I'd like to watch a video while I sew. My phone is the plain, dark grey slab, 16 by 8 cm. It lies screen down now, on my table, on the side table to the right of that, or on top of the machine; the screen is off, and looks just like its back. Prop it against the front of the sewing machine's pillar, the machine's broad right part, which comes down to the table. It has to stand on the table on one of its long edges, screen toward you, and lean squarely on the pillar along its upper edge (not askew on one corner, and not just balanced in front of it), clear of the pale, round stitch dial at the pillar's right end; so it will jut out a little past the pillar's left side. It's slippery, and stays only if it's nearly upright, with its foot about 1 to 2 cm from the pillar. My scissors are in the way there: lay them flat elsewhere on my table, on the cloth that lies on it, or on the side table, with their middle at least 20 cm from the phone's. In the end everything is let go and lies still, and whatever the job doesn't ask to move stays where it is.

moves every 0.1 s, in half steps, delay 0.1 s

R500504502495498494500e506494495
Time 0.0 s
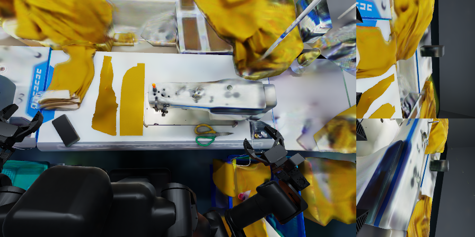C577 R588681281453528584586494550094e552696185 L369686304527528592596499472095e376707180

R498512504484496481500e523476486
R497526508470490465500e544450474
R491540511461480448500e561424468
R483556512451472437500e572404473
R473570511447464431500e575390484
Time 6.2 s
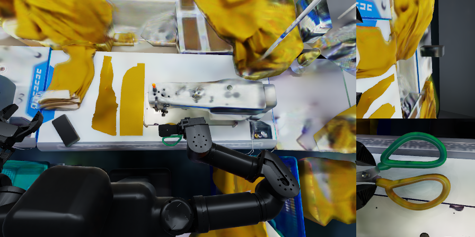C577 R525726283501600504488497599028e583644228 L369686304527528592596499472095e376707180

R477506490e495510513
R496500498
hold
hold
hold
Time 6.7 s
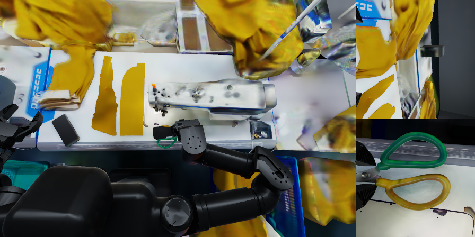C577 R521727281500600503487497599028e582647232 L369686304527528592596499472095e376707180

hold
R498512504
R497522508
R497530508
R497530510
R497530510
R499520508
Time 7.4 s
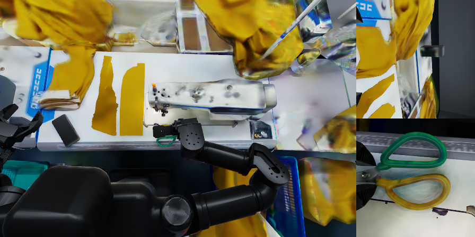C577 R520732283499600503487497599028e581649234 L369686304527528592596499472095e376707180

R500512502
R500508500
R498506500500500500518
R498504500500500500518
R500504498500500500516
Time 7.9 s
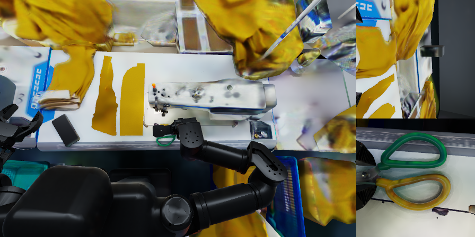C577 R519734284499600503487497599034e581650235 L369686304527528592596499472095e376707180

R502504500500500500507
hold
hold
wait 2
R500488496
R499476494
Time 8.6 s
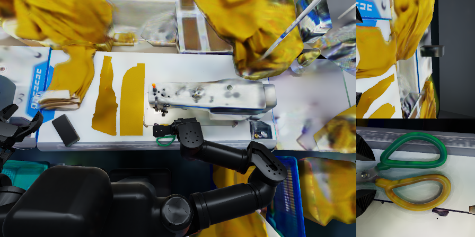C577 R520734284499600502487498599045e581650235 L369686304527528592596499472095e376707180

R498468496
R500468498
R500474500
R500476498
R499474492
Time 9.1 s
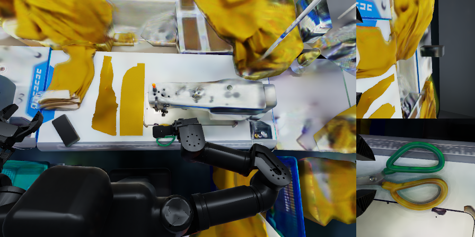C577 R520728282499600502487498599045e582648233 L369686304527528592596499472095e376707180

R499470490
R497470490
R497476494
R498488498
R500496500
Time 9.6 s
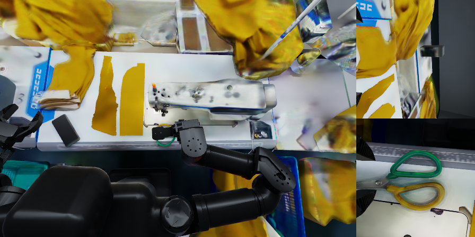C577 R520723280499600502487497599045e582646232 L369686304527528592596499472095e375707180

hold
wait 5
L498500500500502502500e496498498
L494498499501504510500e481490492
L488498497500508522500e460478484
L485498495497516534500e438464478
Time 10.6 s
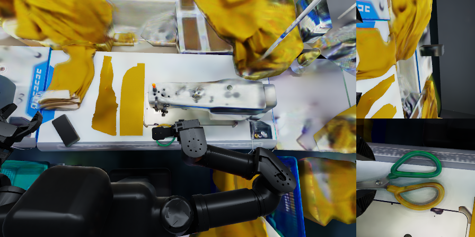C577 R520722280499600503487497599045e583646231 L368686304527529592595504470095e372705179

L489500495496522543500e421452478
L498502496497530551500e413438479
L511510493494540557500e406424483
L523522490490548561500e399412494
L534534482486556566500e400402508
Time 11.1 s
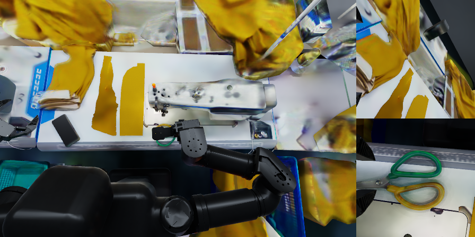C577 R520722280499600503487497599045e583646231 L369685303535545582573542446095e352690175

L544550474483564568500e404396524
L549564463479570568500e412394541
L546578453475574569500e421396558
L537586444473576567500e433402573
L526586437472576563500e446412582
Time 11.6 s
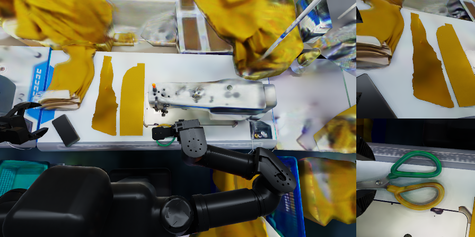C577 R520722280499600503487497599045e583646231 L381700294537580548495553415095e329665185

L514582434474574559500e460426586
L502574438475568555500e473440589
L492566444477562549500e483452586
L488554457482556542500e490464579
L485540467485546534500e496476565
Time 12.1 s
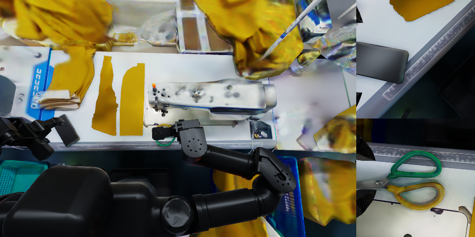C577 R520722280499600503487497599045e583646231 L382718279509599513427515434095e321648206

L490528477488534523500e501486548
L493516489493518513500e501492528
L495508494499506506500e501498510
L496502498
hold
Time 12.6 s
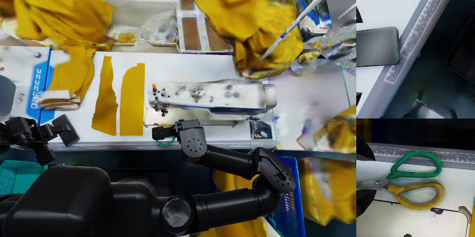C577 R520722280499600503487497599045e583646231 L380723276497600506414500450095e321645216

hold
hold
L510522499
L522544500
L526554495
L523552494496500500500
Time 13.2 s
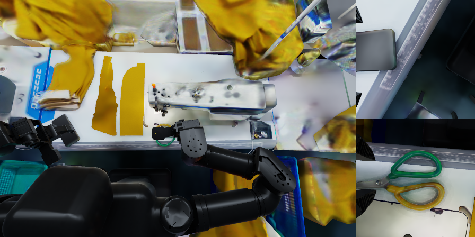C577 R520722280499600503487497599045e583646231 L383729276496600507414500449095e321645219

L514550497
L504548498
L498530498
L498512496
L498504500500498500460
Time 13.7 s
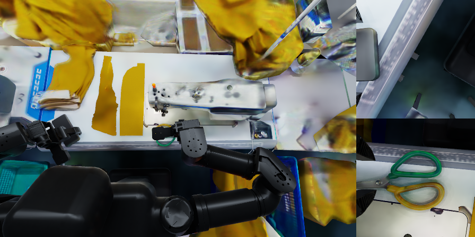C577 R520722280499600503487497599045e583646231 L386738276496600506414499449095e322645226

L498504500500498500460
L498502500500500500460
L496502498500500500460
L496502498500500500460
L496502498498500500460
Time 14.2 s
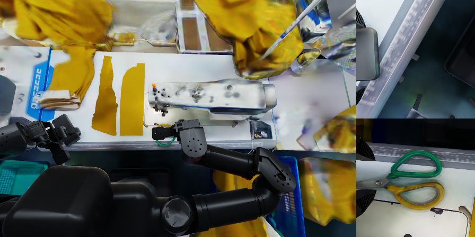C577 R520722280499600503487497599045e583646231 L386738276497600506414500449082e322645226

L500486496
L502470496
L514450495
L521438490
L518460494
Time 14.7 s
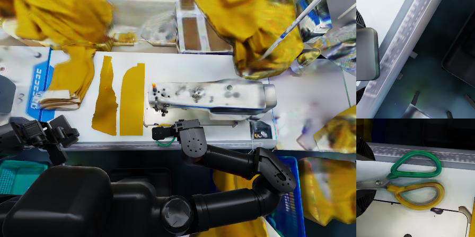C577 R520722280499600503487497599045e583646231 L386732273496600504414498449082e322645224

L508484503
L503494506
L503494506
L503494506
L502496504
L502498502
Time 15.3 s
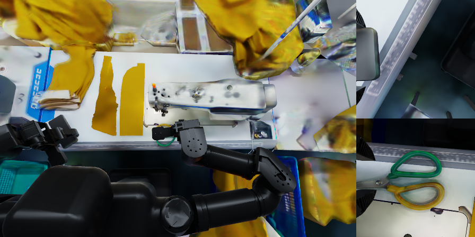C577 R520722280499600503487497599045e583646231 L388729273496600505414499449082e321644223

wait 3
R492496499502496502500 L512496499502504496490
R484490500505492506500 L524492498501506492490
R480488498507488505500 L528490497501508490490
R480488500507488505500 L528490497501510490490
R478490498507488505500 L528490495501510492490
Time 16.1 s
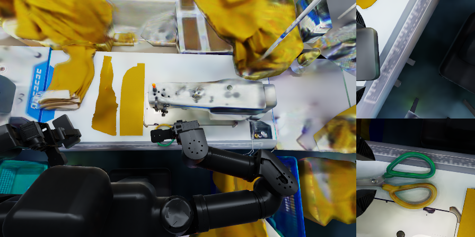C577 R516721280496600506481494598045e583645230 L392727273502600506412505453082e321644223

R486492499504492504500 L522494496501508494490
R484492498504492504500 L524494496501508492490
R482490500505490506500 L526492495501508490490
R480490498505488508500 L528490497501508490490
R482490500507488505500 L528490497501510490490
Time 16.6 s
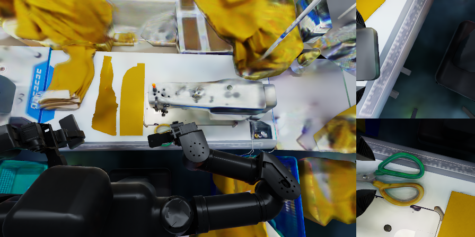C577 R512718279490599510472488595045e584644228 L399725272511599507409513460082e321644223

R482490498507488505500 L528492495501510490490
R484492500504492504500 L522494496499506494490
R486492497504492504500 L522494498499506494490
R480490498505488506500 L526492497501508490490
R480490498505488506500 L526492495501510490490
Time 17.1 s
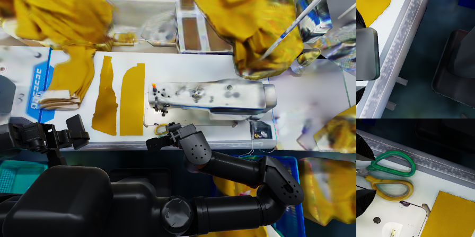C577 R507716279485598513464482592045e584642225 L406723271519598507408520467082e322643226

R482490500507490505500 L526492497501510490490
R482490498507490505500 L526490499501508490490
R484492498504492504500 L520494500501506494490
R484492498504490504500 L520494498501508494490
R480490498505488506500 L524492496499508490490
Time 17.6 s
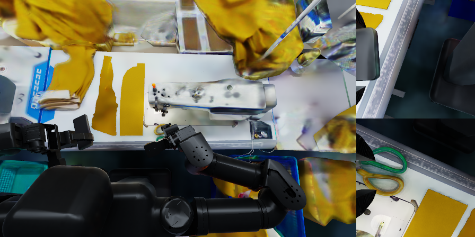C577 R502714278479596516457476587045e585641223 L412721270528596506408528474082e322642227

R482488500507488505500 L526492497499508490490
R482490500507490505500 L526492499501508490490
R482490500507490505500 L526492497501510490490
R484492500504490504500 L520494498501506494490
R486492499504490504500 L520494498501506494490
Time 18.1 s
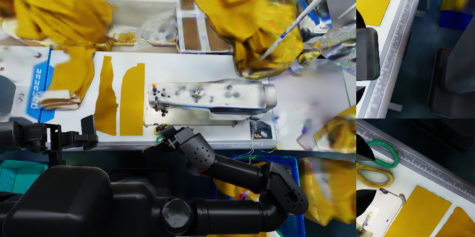C577 R497711278473594518450470581045e585640221 L419718270536593504409537482082e323641230

R482490502507490505500 L526492495499508490490
R482490502507490505500 L528494495499510490490
R482490500507490505500 L526494497501508490490
R484490502507490505500 L526494495501508490490
R488492501504492504500 L520496496499508494490
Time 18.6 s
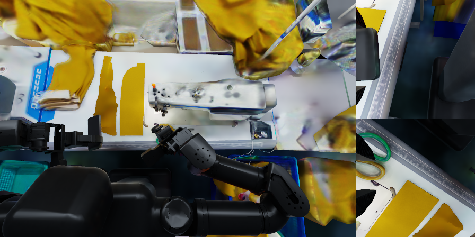C577 R492709277466592520444463574045e585640220 L426716269545589502411545489082e324641234

R486492503504492504500 L520496496499508494490
R482490502507490505500 L524494496499508490490
R482490500507488505500 L526494495499508490490
R484490500506488503500 L526494497501508492490
R482490502507490505500 L526494495501508490490
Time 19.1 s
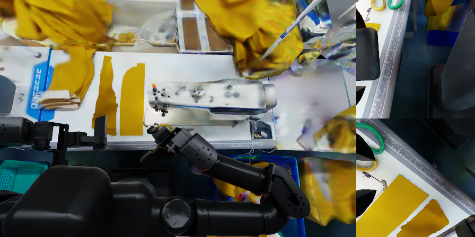C577 R488706277460589520439458567045e585640219 L433714268552586499414552496082e326640238

R484492502505492506500 L522496496499508492490
R486492501504492504500 L520496496499508494490
R484492502506490503500 L524494498499508492490
R480490502507488505500 L526494495499508490490
R480490500505488506500 L526494497501508490490
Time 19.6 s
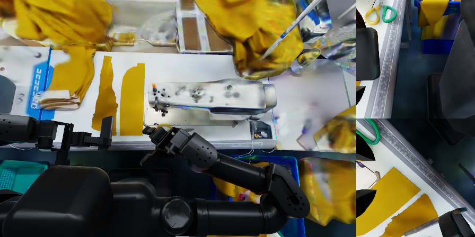C577 R483704276454586521435452559045e585640220 L439712267558581496419558502082e328639243

R482490502507490505500 L526494495501508490490
R486492501504492504500 L520496496499506492490
R486494499504490504500 L522496496499508492490
R482492500507490505500 L526494497499508492490
R482490500507490505500 L526492495499508492490
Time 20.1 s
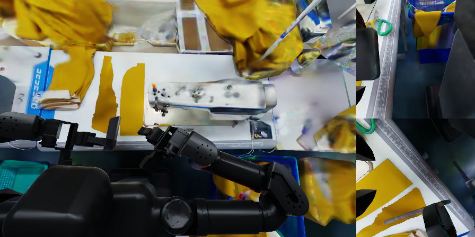C577 R478701276448583520433446551045e585640221 L446710266564576492424565509082e330639247

R482490498505488506500 L526492495501508490490
R480490502507488505500 L526494495501510490490
R486494503504492504500 L520496496499508492490
R484492500504490504500 L510500499
R482490500507490505500
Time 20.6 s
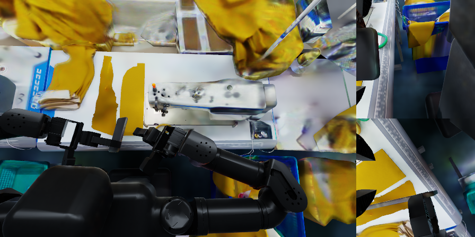C577 R474699275443580519431441542045e585641223 L452708265569571488430570515082e333639252

R482490502507490505500
R484492502504490504500
R484492502504490504500
R486494501504492504500
R490496501504494504500
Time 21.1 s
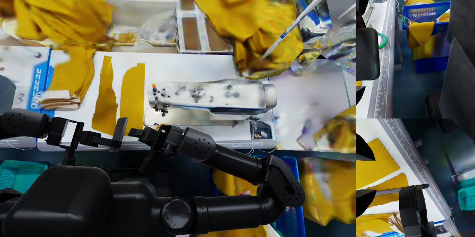C577 R469697275438577516430436533045e584642226 L452708265569571488431571514082e333639252

R490496501504494504500
R492496501504494502500
R492496501
R492496501502496502500
R492496501502494504500
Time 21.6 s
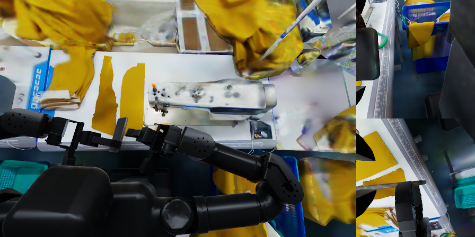C577 R467695275435575516430434528045e584642228 L452708265569571488431571514082e333639252

R492496503502496502500
R492498503502496502500
R492496501504496502500
R494498501504496502500
R492496499
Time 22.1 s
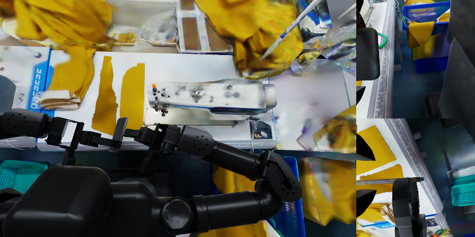C577 R465694275433573515431432523045e583643229 L452708265569571488431571514082e333639252

R492498501502496502500
R492496501502494502500
R494496501502494502500
R494498503
R496500502
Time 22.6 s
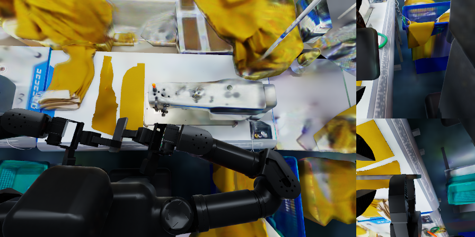C577 R463693274431571513431430519045e583643231 L452708265569571488431571514082e333639252

hold
hold
hold
R494506503502500500482
R488512505502500500482
R486514499498498500487
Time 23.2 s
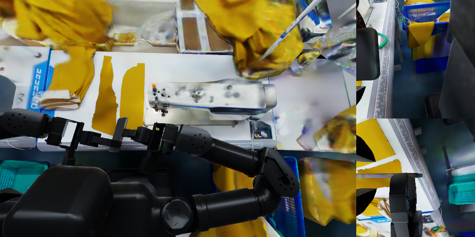C577 R462694275431571514431430518037e582644232 L452708265569571488431571514082e333639252

R488512499498498500495
R490512501
R490512501
R490512499
R492510501
